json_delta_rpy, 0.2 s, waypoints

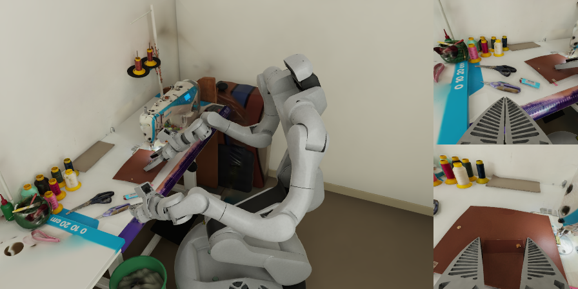R 415 -291 28, 73 -23 -64, -30 -96 0, 91. L 477 87 95, 52 -64 -56, -78 -63 0, 0. Base. Camera 307 1094 1057, -13 -81 -56, -99 16 0

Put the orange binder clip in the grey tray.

{"right": {"position": {"x": -9.9, "y": -4.9, "z": 16.1}, "rotation": {"roll": -0.5, "pitch": 0.2, "yaw": -0.2}, "grip": 0.75}, "left": {"position": {"x": 0.0, "y": 0.0, "z": -0.1}}, "base": {"forward": -0.2, "left": -0.1, "turn_left": 0.0}}
